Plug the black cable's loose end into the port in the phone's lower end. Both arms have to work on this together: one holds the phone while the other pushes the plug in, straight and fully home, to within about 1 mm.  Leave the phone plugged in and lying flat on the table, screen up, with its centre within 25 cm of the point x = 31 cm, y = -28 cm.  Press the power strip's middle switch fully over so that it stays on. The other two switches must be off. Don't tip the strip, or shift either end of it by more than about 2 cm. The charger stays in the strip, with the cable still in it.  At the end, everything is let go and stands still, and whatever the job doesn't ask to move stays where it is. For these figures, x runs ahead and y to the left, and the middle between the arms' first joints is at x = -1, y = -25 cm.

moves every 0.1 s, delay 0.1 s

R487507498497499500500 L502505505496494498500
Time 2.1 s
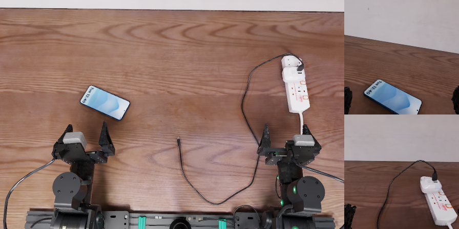C571 R572679305504508600600492497092 L444680307497512599598483505092

R473514497493499500500 L504510510492489496500
R477512496494501500500 L500512510491486496500
R486510496494507501500 L490508510491480496500
R487514497492510501500 L489499512494477495500
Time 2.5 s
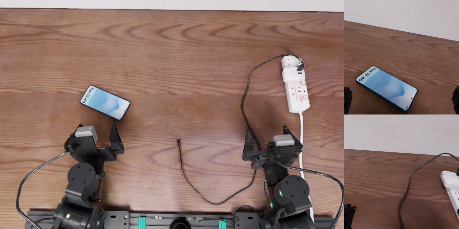C571 R560683304493515599599491508092 L449687309495524597598483509092

R488511497493509501500 L491494511496479495500
R490507497495510502500 L492495512496478494500
R486503498496510503500 L494493514497477493500
R486500499497508504500 L496491514499481493500
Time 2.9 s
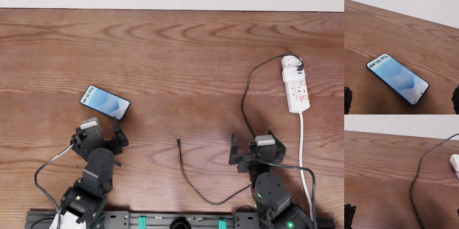C571 R552692302493528596599489510092 L448692312480537591595484528092

R483499500497508505500 L497493514499480493500
R477498500498507507500 L499497514496480493500
R477498500498506506500 L501494515498483493500
R476500500497506507500 L503495516499482492500
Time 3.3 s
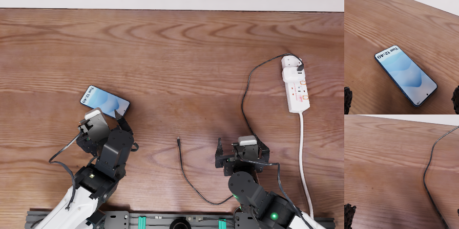C571 R543697301495537593599488511092 L448695315466548581588486545092

R471500500497505508500 L504497517498481492500
R472498501498504508500 L505496517500483493500
R469500501497504508500 L506497518500483492500
R465502500496503508500 L506499518498482492500
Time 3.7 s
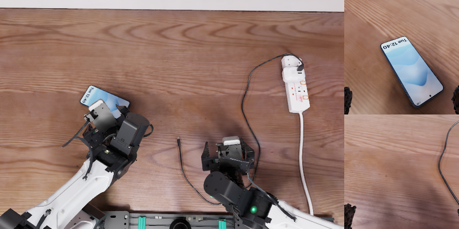C571 R534703299496546589599489511092 L449699319454558567578489562092

R468500501497503507500 L507499517499484493500
R468504499495503507500 L507501519500483492500
R464507498494502506500 L508503519498482492500
R466506499495501506500 L508503518498485493500
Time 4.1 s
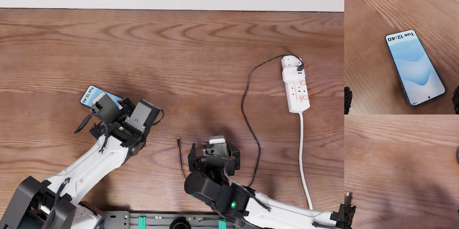C571 R526706299496551586599490511092 L451701321448565555568493573092

R465508498494500506500 L507505519499484492500
R466508497494500506500 L505505518497484493500
R465509496493499505500 L505507518497484494500
R475504497496500505500 L504504515500489495500
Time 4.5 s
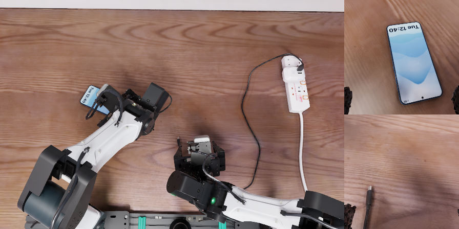C571 R516711298495557582599493512092 L453703325443571541556497583092

R478503498496500504500 L503503512501490495500
R479503498497500503500 L502502511499491496500
R478503498497500503500 L502503512499491497500
R480503498497499503500 L502504511499493497500
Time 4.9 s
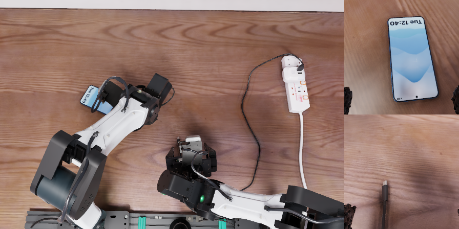C571 R511713298493561579599495512092 L454705327443575534548498587092

R482501498498500503500 L501503510499494498500
R484501498498499503500 L500502510499494498500
R484501499498499502500 L500502510499494498500
R485501499 L500502509500494499500
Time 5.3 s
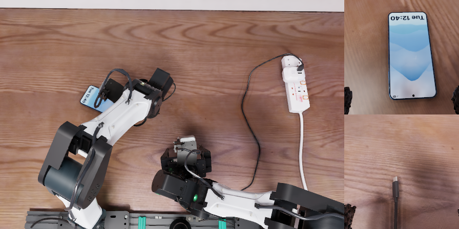C571 R507715297492564576599496513092 L455707329443577527543500590092

R484500499499500502500 L500502509500495499500
R488499499 L499501508500496499500
R490498499 L499500507
R492497500 L498499507
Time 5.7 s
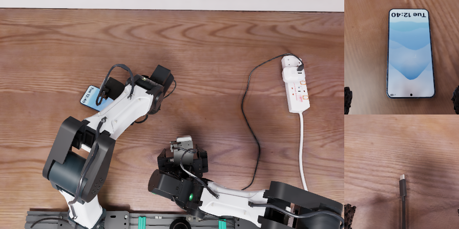C571 R505716297492565575599497513092 L456707329443578525540500592092

R492497500 L498500507
R492497500 L498500506
R493497500 L498500505
R495497500 L499499503
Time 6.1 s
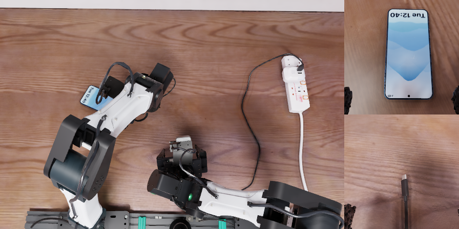C571 R504716297491565575599498513092 L456707330443579524539500592092

R497498500 L499499502
hold
hold
hold
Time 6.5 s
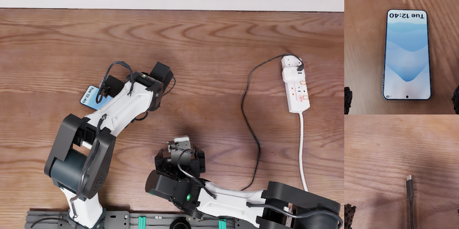C571 R503715297491565575599498513092 L456707331443579524539500592092

hold
R501504505500499500479 L488507507
R502508509500499500479 L477514514
R503508508500499499490 L478514510
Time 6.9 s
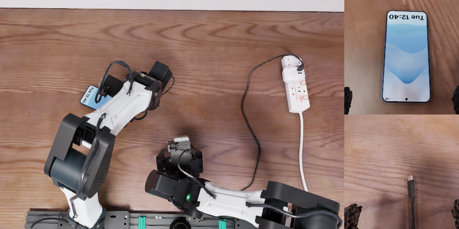C571 R502715297489564576599500514076 L454708333443579525537498593092

R508513509499499497479 L476519505496502503500
R510516510499498497479 L477523505496503503500
R512516508498498496490 L480521503495503503500
R514518506497498495479 L481522499494503503500
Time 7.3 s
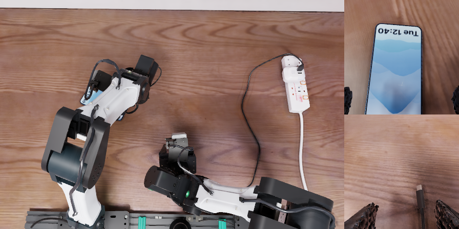C571 R501717300488563577599502515050 L445713339442578525535496594092

R511517506498498496479 L486521500495504502500
R511517505498498496490 L487520499496503502500
R513518503497499495500 L489521496495503502500
R512517502497499496500 L493519496495503501500
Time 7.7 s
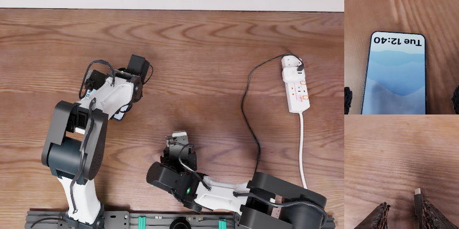C571 R501720302487563577599501516030 L442717341442578525536497593092

R511515502498499497500 L495517495496503501500
R511513502498499497500 L495515495496502501500
R512513501498499497500 L497515493496502501500
R511513501498500497500 L498516493497502500500
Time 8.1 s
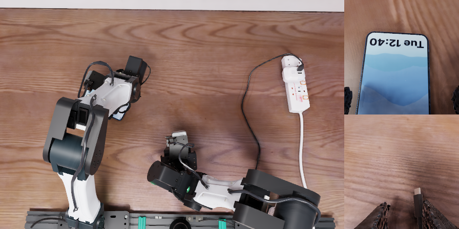C571 R501722303487563576599501516030 L440721342442578524536498593092

R512514500498500497500 L499514493497502500500
R511513500498500497500 L499511492497502500500
R511512500498500498500 L499509493497502500500
R512512499498500497500 L499508493497502500500
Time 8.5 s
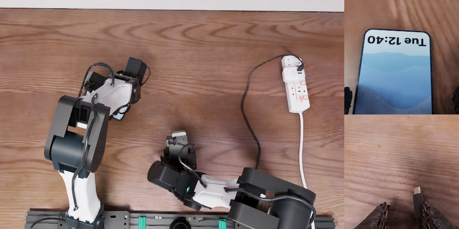C571 R501723303487563577599501517030 L440723342442578524536498593092

R513512499497500496500 L500508493497502500500
R514512498497500496500 L500508493497502500500
R513512498497500496500 L500506494497502500500
R514512498497500496500 L501504497
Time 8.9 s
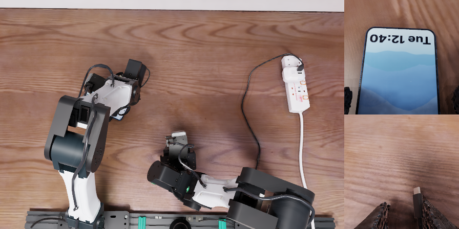C571 R501723303486562577599501516030 L440724340442578524537500593092

R512511498497500497500 L501502499
R509509498497499497500
R503503499
R503503499
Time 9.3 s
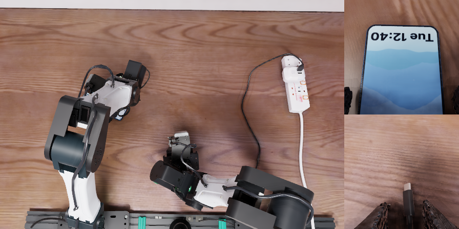C571 R503725303488564576599499516030 L440724340442578523538501592092

R503503498
R503503499
R503503499
R503503499
R503503499
R503503499
R503503499
R503503499
R503502498499500499470 L500501500
R503501498499500499470 L500502500
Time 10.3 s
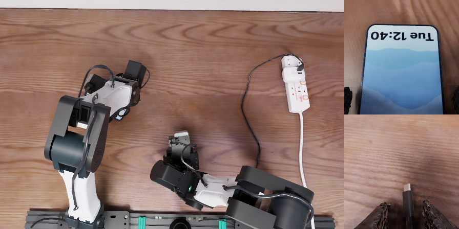C571 R503725303488564576599499516019 L440725340442578523538501592092

R503501499499500499491 L500502499500499500460
R503501499499500499492 L500501499500499500460
R503501499499500499492 L500500500500499500460
R503501499 L500500500500499500460
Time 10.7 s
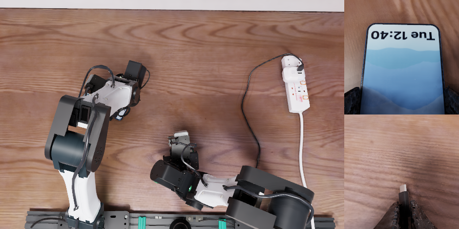C571 R503725303487564576599500517008 L440725340442578523538501592075

R503500499 L500500500501499500460
R503500499
R502500499
R502500499
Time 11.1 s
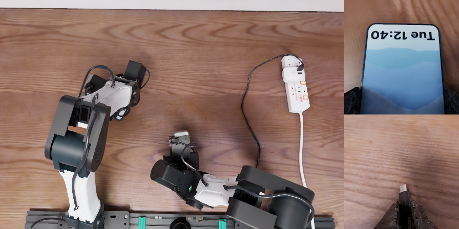C571 R503725303488564576599499516008 L440725340442578523538501592075

hold
hold
hold
hold
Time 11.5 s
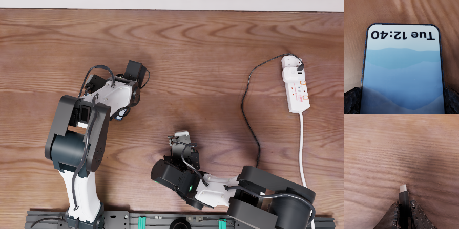C571 R504725303488564576599499516008 L440725340442578523538500592075

hold
R500495499 L501494500500502500490
R500489499 L503488499499505501490
R499486501500498502492 L506484499498510501490
R495483504501496505492 L508480498498515502490
R494482506501493506492 L511477499498522502490
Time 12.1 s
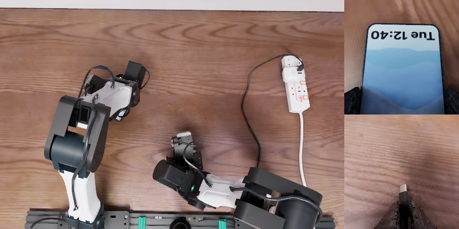C571 R507725302490567573598496517008 L440725339442578523540502592075

R492481507501491507492 L516475501498527502490
R490480509501489507492 L519473503497530503490
R488479510502488508492 L519472504497532503490
R487478510503487508492 L519472504498532504490
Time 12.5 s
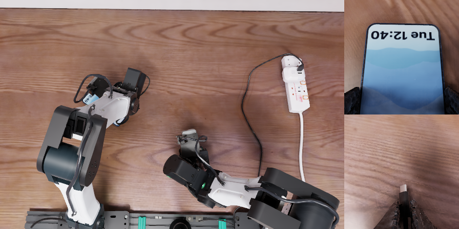C571 R510725302484571569597498525008 L443723337448579532558505581075

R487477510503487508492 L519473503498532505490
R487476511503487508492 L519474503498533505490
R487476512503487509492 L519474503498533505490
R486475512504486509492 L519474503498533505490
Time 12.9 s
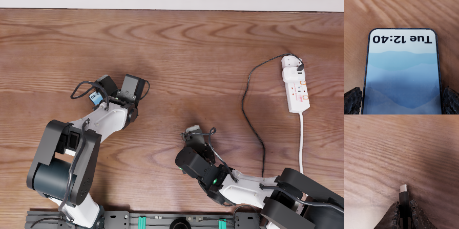C571 R512724303474573564594503535008 L447719336456579544578509562056

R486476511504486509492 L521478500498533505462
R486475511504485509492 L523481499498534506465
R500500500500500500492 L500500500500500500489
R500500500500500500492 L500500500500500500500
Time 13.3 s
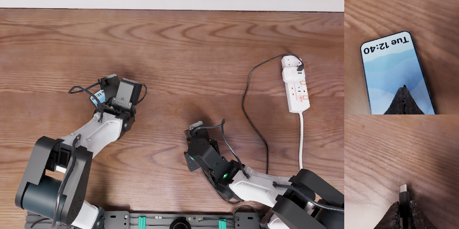C571 R513723304466574558590507544008 L450716336465578552590513541000

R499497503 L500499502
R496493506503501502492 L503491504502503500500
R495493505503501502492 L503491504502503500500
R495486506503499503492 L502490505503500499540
